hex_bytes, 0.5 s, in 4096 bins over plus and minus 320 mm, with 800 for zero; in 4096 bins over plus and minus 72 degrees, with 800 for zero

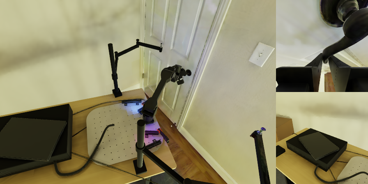R 404 930 1160, 46 44 77, 39 68 -62, 12. Camera 870, 0 71 70, 100 0 0

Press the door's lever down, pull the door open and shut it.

86F72D7A0A567C7B288DE
